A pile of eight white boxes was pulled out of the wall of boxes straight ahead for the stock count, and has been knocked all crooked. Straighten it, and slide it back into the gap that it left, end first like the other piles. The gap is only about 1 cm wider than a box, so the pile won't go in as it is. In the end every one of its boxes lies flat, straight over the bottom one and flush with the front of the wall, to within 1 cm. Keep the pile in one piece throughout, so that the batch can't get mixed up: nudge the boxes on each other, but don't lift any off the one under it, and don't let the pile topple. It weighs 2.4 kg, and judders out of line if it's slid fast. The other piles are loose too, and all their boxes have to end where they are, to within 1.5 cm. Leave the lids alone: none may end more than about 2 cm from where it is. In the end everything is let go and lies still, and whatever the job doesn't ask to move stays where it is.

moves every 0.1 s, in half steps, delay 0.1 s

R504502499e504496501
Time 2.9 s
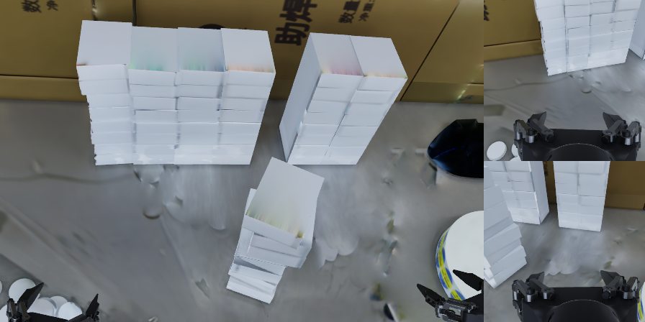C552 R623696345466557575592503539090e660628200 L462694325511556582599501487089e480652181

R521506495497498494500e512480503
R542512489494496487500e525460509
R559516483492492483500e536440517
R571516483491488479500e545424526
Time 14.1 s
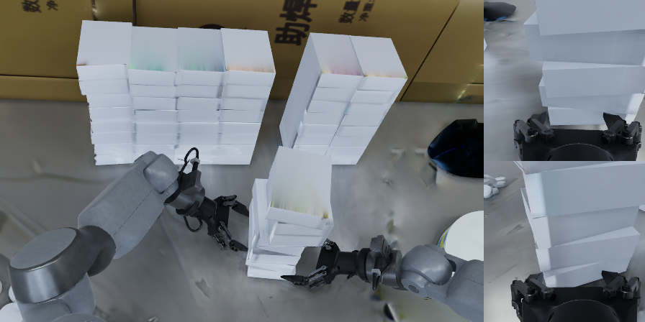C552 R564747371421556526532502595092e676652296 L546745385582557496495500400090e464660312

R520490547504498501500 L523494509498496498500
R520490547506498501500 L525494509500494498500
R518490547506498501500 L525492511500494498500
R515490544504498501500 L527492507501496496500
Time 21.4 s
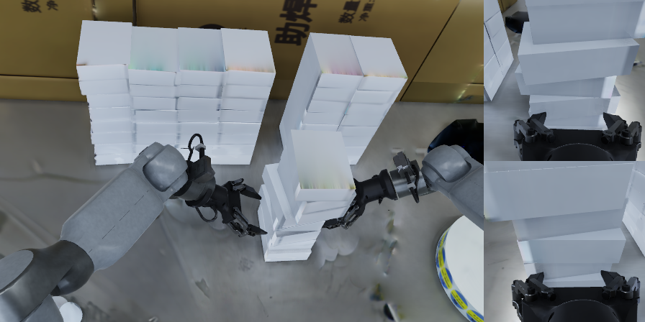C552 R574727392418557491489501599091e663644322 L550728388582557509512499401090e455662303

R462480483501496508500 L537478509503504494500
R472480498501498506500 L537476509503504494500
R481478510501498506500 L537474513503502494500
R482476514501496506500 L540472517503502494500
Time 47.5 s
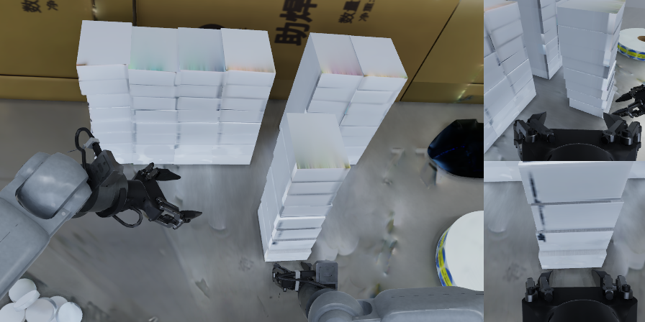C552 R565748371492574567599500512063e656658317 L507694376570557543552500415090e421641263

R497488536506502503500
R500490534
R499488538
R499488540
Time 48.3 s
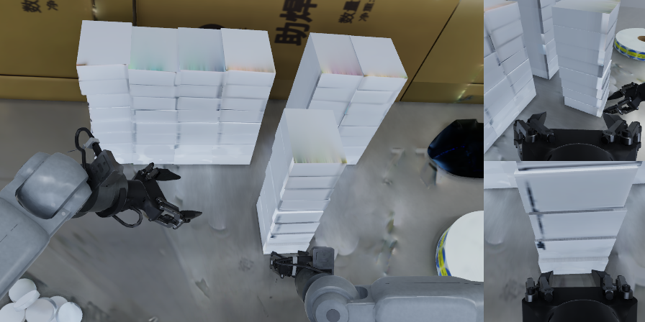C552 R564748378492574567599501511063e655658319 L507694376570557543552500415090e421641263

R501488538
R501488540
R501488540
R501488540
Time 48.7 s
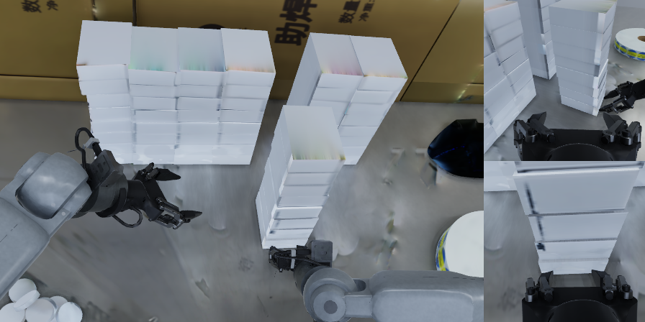C552 R563748381492574567599501511063e654657320 L507694376570557543552500415090e421641263

R499488540
R499488538
R499488538
R499488538
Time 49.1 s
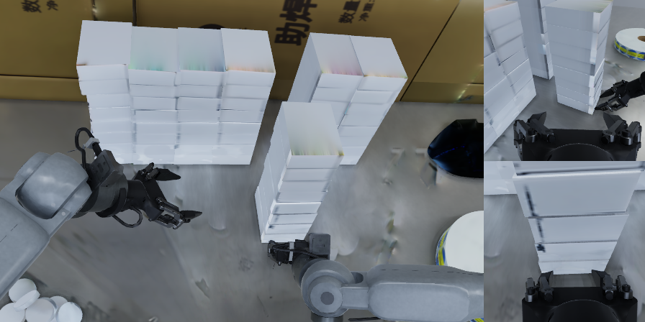C552 R563748385492574567599501511063e653657321 L507694376570557543552500415090e421641263

R501488538
R501488540
R501488538
R501488538
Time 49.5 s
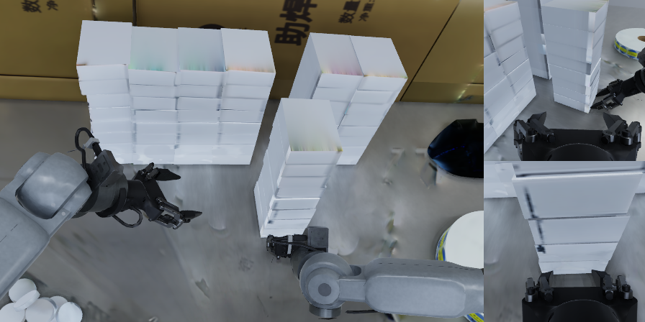C552 R562748389492574567599501511063e652657322 L507694376570557543552500415090e421641263

R499488538
R499488538
R499488536
R502486531
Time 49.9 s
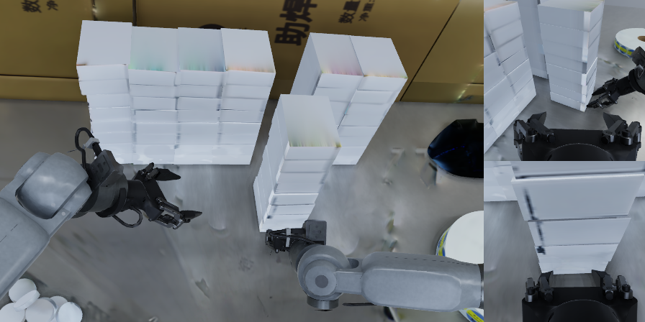C552 R562748392492574567599501511063e651657323 L507694376570557543552500415090e421641263

R502488531
R500488530
R502488533
R502488529
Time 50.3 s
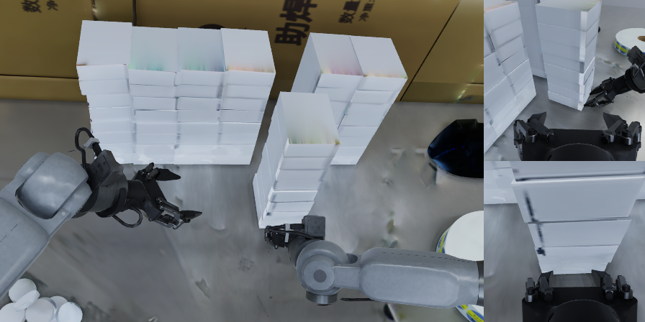C552 R561748395492574567599501511063e650656324 L507694376570557543552500415090e421641263

R502488529
R503488525
R503488521
R504490519
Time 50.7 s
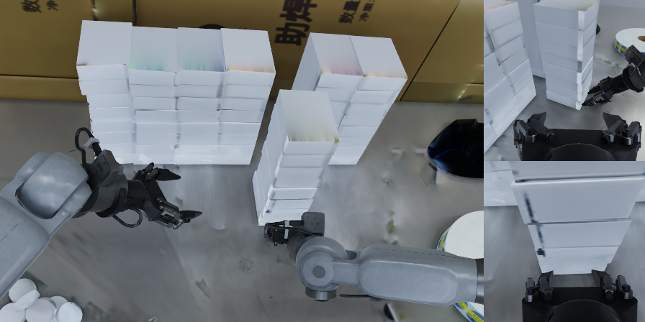C552 R561747396492574567599501511063e650656324 L507694376570557543552500415090e421641263

R504490519
R504490519
R504488519
R504488519
R504490519
R504490519
R505488521
R503488527
R502488533
R502488534
R502488534
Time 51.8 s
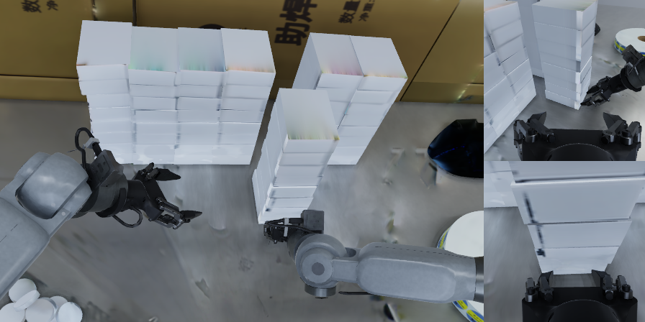C552 R561748398492574567599501511063e649656325 L507694376570557543552500415090e421641263

R502488533
R502488534
R502488534
R502488534
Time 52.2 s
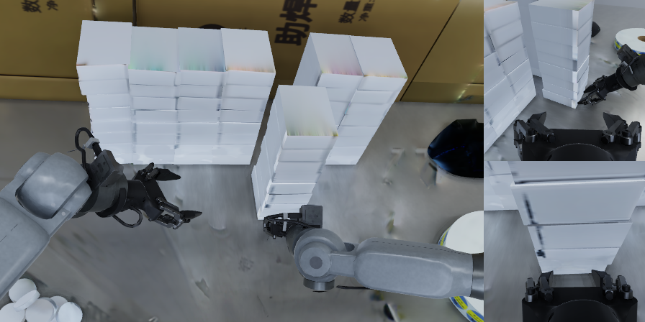C552 R560748401492574567599501511063e648656326 L507694376570557543552500415090e421641263

R502488533
R502488533
R502488533
R502488533
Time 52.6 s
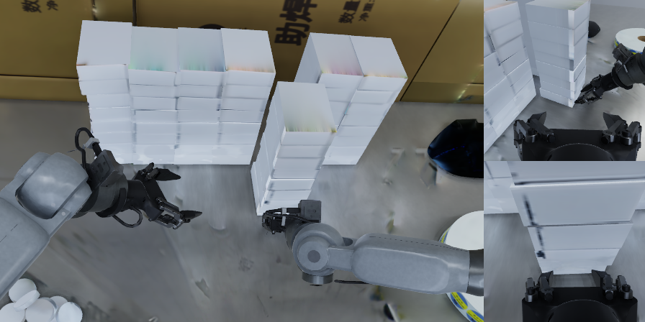C552 R560748404492574567599501511063e647656326 L507694376570557543552500415090e421641263

R502488534
R502488534
R502488533
R502488533
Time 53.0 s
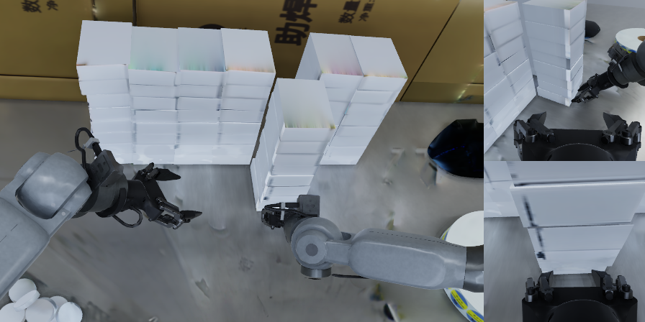C552 R560748407492574567599501511063e646656327 L507694376570557543552500415090e421641263

R502488533
R502488533
R502488533
R502488533
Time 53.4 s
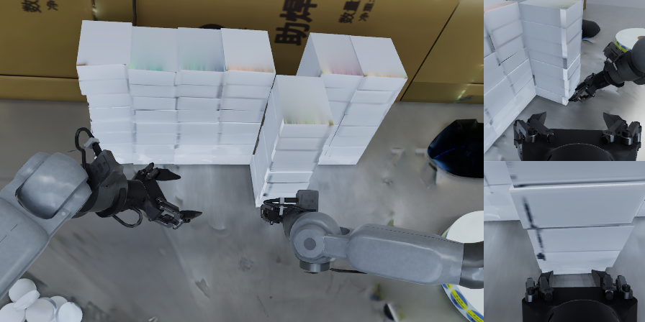C552 R559748409492573567599501511063e645656328 L507694376570557543552500415090e421641263

R502488533
R502488533
R503486527
R503488527
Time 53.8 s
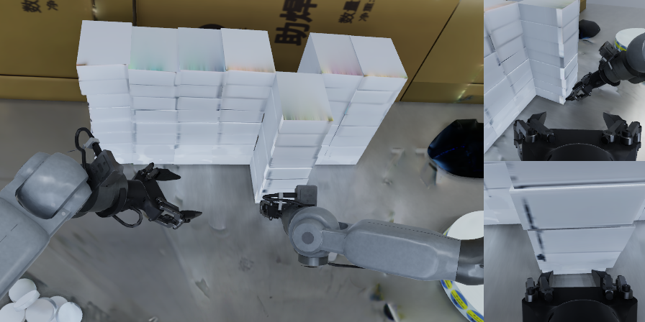C552 R559748412492573567599501511063e643655329 L507694376570557543552500415090e421641263

R502488529
R503488527
R503486523
R503488523
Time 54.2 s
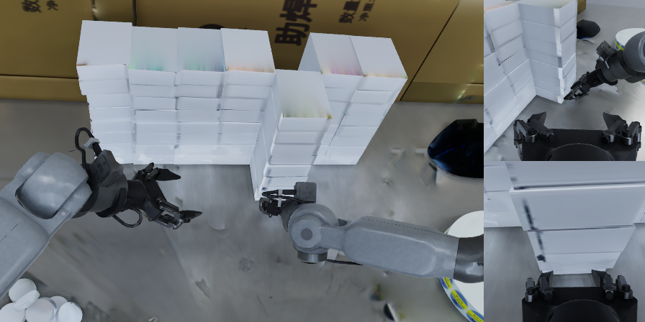C552 R558748414492573567599501511063e643655330 L507694376570557543552500415090e421641263

R503488523
R504488519
R504488517
R504488517
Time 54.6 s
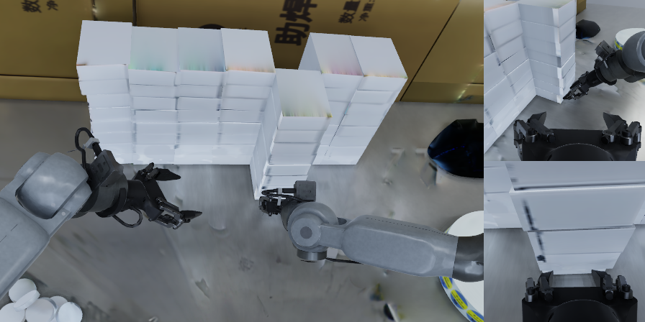C552 R558748415492573567599501511063e642655330 L507694376570557543552500415090e421641263

R504488517
R504488517
R504488517
R504488517
R504488519
R503488521
R503488525
R502488529
R502488533
R502488533
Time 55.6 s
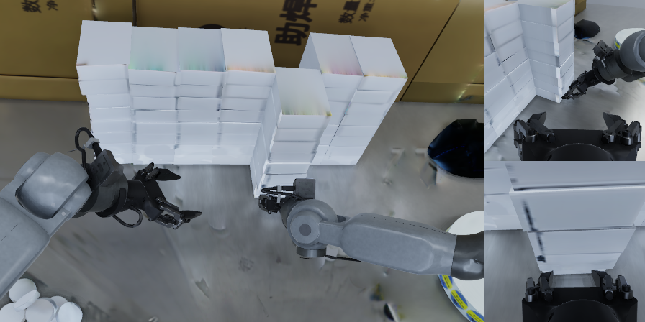C552 R558748416492573567599501511063e641655330 L507694376570557543552500415090e421641263

R504488535
R504488533
R504488533
R502488533
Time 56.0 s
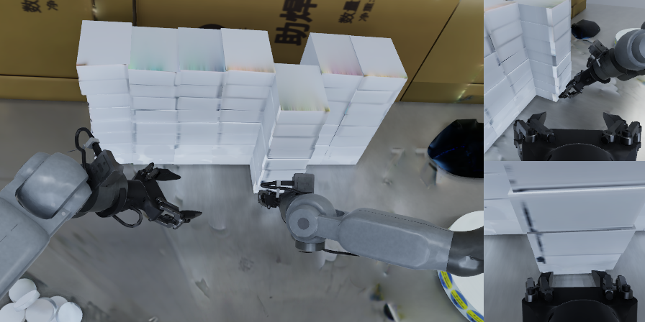C552 R558748420492573567599501511063e640655331 L507694376570557543552500415090e421641263

R502488534
R502488534
R504488533
R504486533
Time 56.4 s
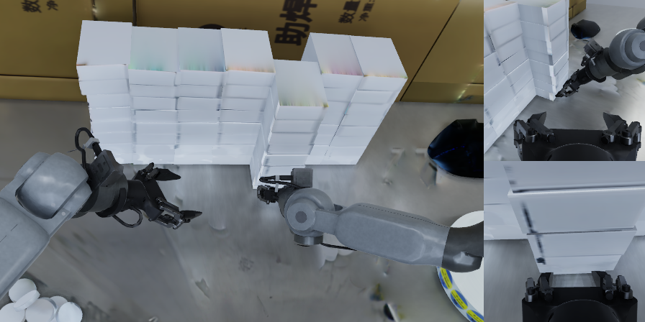C552 R557748423492573567599501511063e638655332 L507694376570557543552500415090e421641263

R504488533
R504488533
R502486534
R502486534
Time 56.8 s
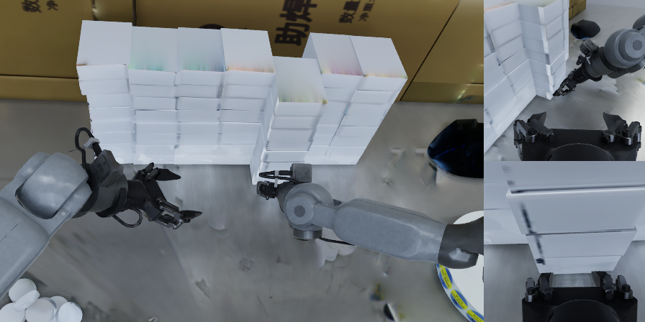C552 R557748426492573567599501511063e637655333 L507694376570557543552500415090e421641263

R502486534
R502486533
R502486533
R502486533
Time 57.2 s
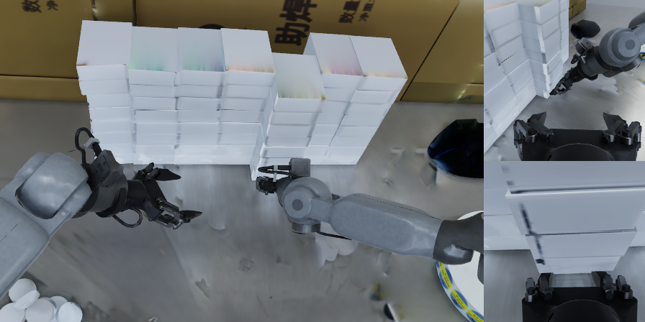C552 R557748429492573567599501511063e635654334 L507694376570557543552500415090e421641263

R502486534
R502484534
R502484533
R502484533
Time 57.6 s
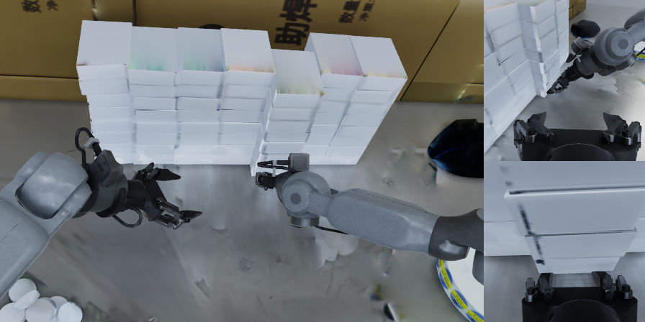C552 R556748433492574567599501511063e633654335 L507694376570557543552500415090e421641263

R502486533
R502486534
R502486533
R502484533
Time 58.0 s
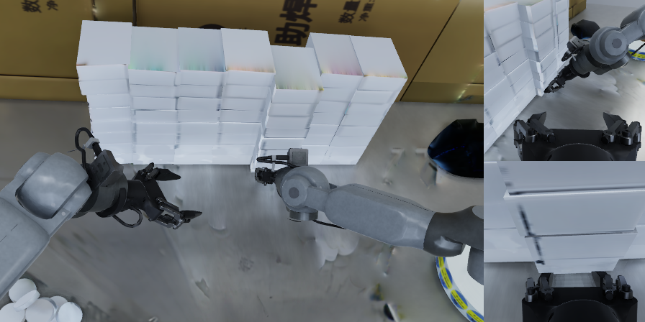C552 R556748436492573567599501511063e630654336 L507694376570557543552500415090e421641263

R502484533
R502484533
R503484527
R503486527502500500500
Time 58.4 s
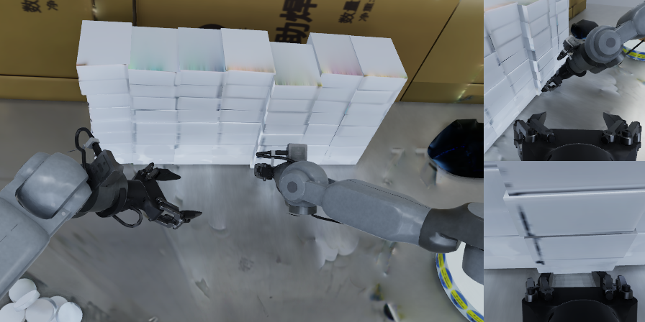C552 R556748439492573567599501511063e628653337 L507694376570557543552500415090e421641263

R503486527
R503484527
R503486525
R503486521
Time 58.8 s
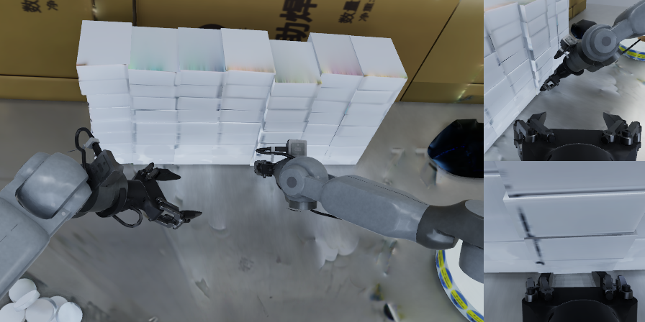C552 R556748441492574567599500512063e627653338 L507694376570557543552500415090e421641263

R502486516
R502486514
R502486514
R502486514
R504486515
R502486514
R502486514
R504490484
R506494454502500500500
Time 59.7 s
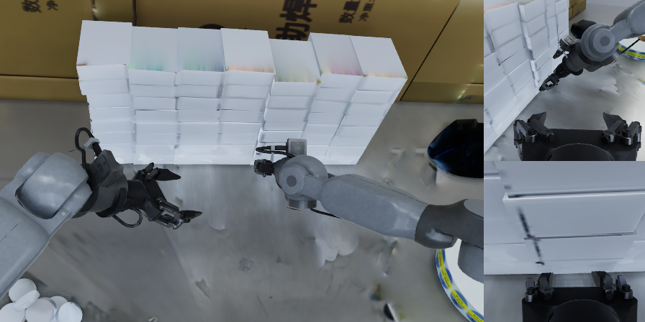C552 R556747441492574567599500511063e627653338 L507694376570557543552500415090e421641263

R504500456
R507466479
R506422497
R500434516
